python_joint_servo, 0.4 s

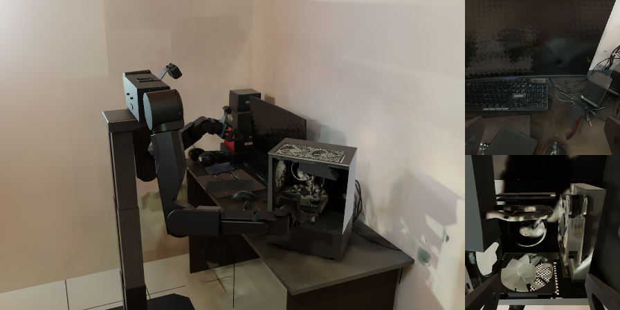R joints -3 22 -24 -78 -110 0 69, 425 -362 254, 73 68 1, 1 1 -100, 72. L joints 3 -5 2 119 5 0 -53, 446 227 331, 93 0 -37, -1 -100 -2, 99. Camera -334 -1645 967, 35 87 -34, 93 -37 0
right.servo_j([-0.049, 0.391, -0.413, -1.357, -1.913, 0.009, 1.212])
right.gripper.move(0.072)
left.servo_j([0.047, -0.092, 0.033, 2.071, 0.087, 0.000, -0.923])
left.gripper.move(0.099)

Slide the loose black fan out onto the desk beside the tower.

right.servo_j([-0.072, 0.352, -0.381, -1.299, -1.866, 0.075, 1.192])
